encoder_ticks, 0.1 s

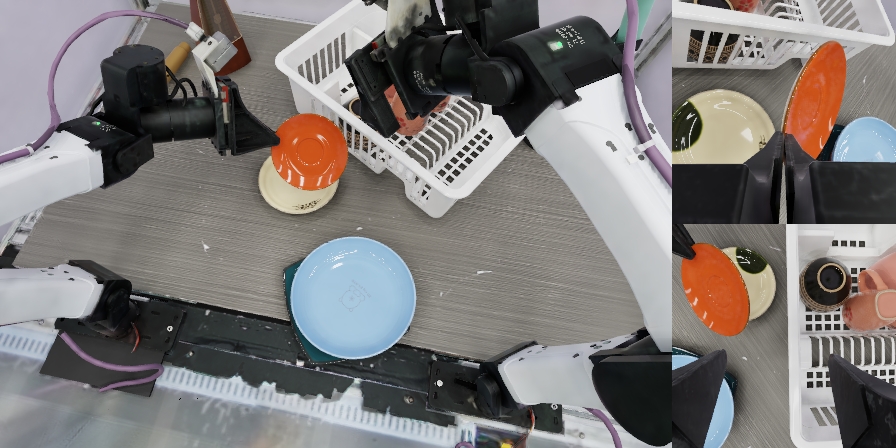R joints 35 82 92 -49 -11 -17, 299 -62 295, 50 60 -62, 82 -57 11, 77. L joints -16 67 36 9 39 -14, 287 103 180, 51 -81 -29, -66 -59 47, 3. Camera -98 -68 715, 43 8 -90, 19 -98 1
2451,2986,3090,1495,1919,1852,77,1870,2810,2462,2147,2496,1884,3

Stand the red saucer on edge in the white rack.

2528,2940,3129,1449,1975,1856,77,1849,2791,2479,2328,2602,1950,0
